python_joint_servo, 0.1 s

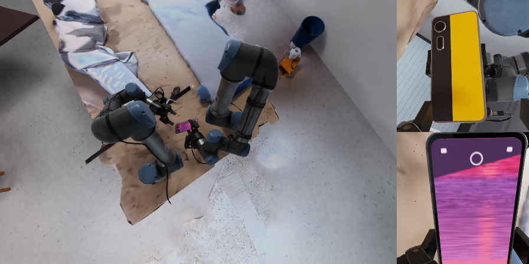R joints 44 -70 -145 -101 51 88, 147 -35 129, 84 3 -54, 49 -48 73, 79. L joints -94 -119 -109 -136 59 56, 215 26 168, -89 -46 6, 31 -49 82, 87. Camera -56 13 1163, 13 -8 -99, -50 -87 0
right.servo_j([0.764, -1.223, -2.533, -1.757, 0.897, 1.529])
right.gripper.move(0.079)
left.servo_j([-1.642, -2.076, -1.907, -2.367, 1.029, 0.976])
left.gripper.move(0.087)

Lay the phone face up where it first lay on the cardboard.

right.servo_j([0.756, -1.176, -2.551, -1.687, 0.956, 1.462])
right.gripper.move(0.038)
left.servo_j([-1.631, -2.087, -1.892, -2.369, 1.039, 0.974])
left.gripper.move(0.088)
